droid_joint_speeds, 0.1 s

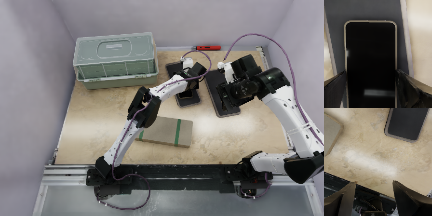R joints 24 72 83 -75 1 -2, 218 -206 255, 38 17 -91, 42 -91 0, 59. L joints -45 146 125 -37 -32 -41, 464 -61 32, 67 7 -74, 10 -99 0, 76. Camera -177 51 966, 48 1 -88, -3 -100 -3

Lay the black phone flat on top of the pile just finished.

[0.00, 0.00, 0.00, 0.00, 0.00, 0.00, 0.36, 0.01, 0.01, 0.04, -0.02, 0.00, 0.01, 0.63]
